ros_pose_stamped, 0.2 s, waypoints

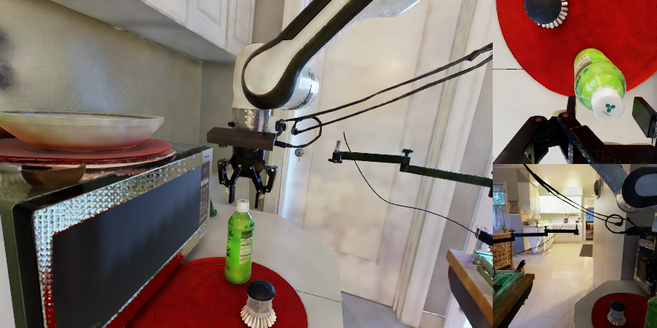R 623 -62 209, 0 0 -100, 100 2 0, 61. Camera 440 497 428, 31 -93 -21, -94 -33 7
pose: {position: {x: 0.6229, y: -0.0620, z: 0.2088}, orientation: {x: 0.699, y: 0.716, z: 0.001, w: 0.000}}
gripper: {position: 0.0606}

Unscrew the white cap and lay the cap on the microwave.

pose: {position: {x: 0.6254, y: -0.0624, z: 0.2087}, orientation: {x: 0.698, y: 0.716, z: 0.000, w: 0.001}}
gripper: {position: 0.0599}
